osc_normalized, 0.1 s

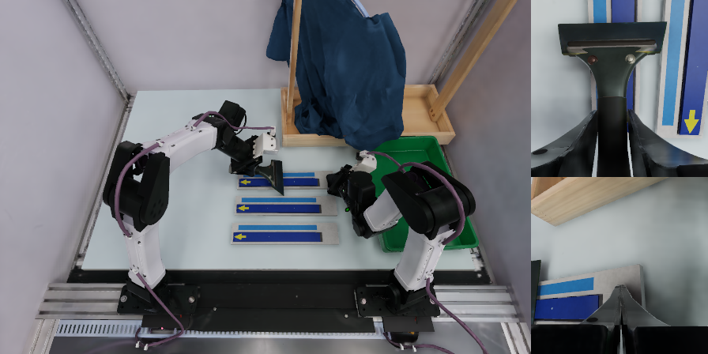R 370 -174 28, 92 18 -34, -1 -88 -48, 0. L 366 68 78, 4 -61 -79, -100 -3 -2, 28. Camera -126 11 858, 51 2 -86, 1 -100 -2

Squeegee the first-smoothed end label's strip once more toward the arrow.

[0.003, 0.000, 0.004, 0.007, -0.008, -0.004, 1.00, 0.001, 0.060, -0.001, 0.022, 0.007, 0.002, 1.00]
